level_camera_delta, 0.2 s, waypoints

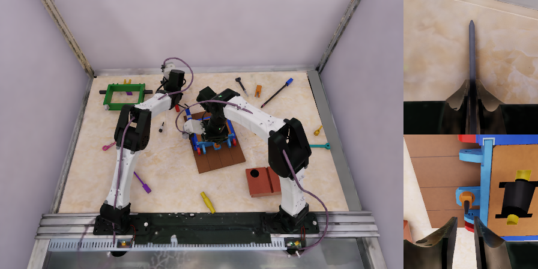R 34 848 457, -24 97 -6, -22 0 97, 20. L -176 927 778, -24 51 82, 96 0 29, 8. Camera 945, -3 87 49, 100 3 0

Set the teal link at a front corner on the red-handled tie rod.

R500500500500500500499 L500480497499500500492
